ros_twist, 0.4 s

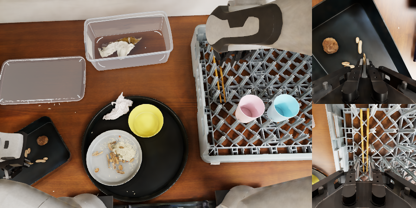R 448 -230 153, -9 0 -100, -2 -100 0, 26. L 175 448 39, -7 -9 -99, -100 -3 8, 6. Camera 24 28 889, 37 -2 -93, -5 -100 0

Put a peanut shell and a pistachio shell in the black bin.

right_twist: {linear: {x: 0.000, y: 0.000, z: 0.000}, angular: {x: 0.00, y: 0.00, z: 0.00}}
right_gripper: {position: 0.026}
left_twist: {linear: {x: -0.001, y: -0.003, z: -0.001}, angular: {x: -0.01, y: 0.01, z: 0.01}}
left_gripper: {position: 0.022}
